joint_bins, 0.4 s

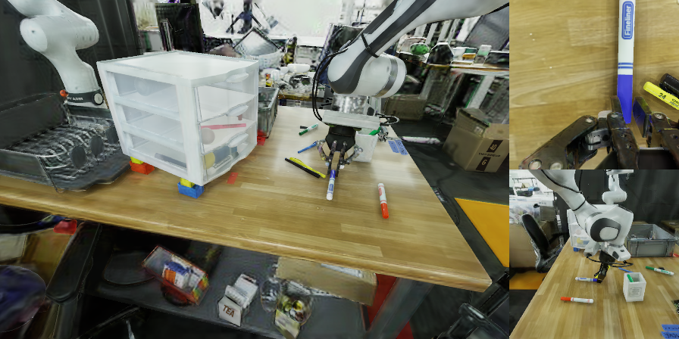R joints -5 49 3 -94 12 130 34, 621 22 16, -20 23 -95, 73 68 1, 14. Camera 190 531 424, 73 -40 -55, -47 -88 2

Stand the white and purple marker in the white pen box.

133 115 123 118 124 129 139 0
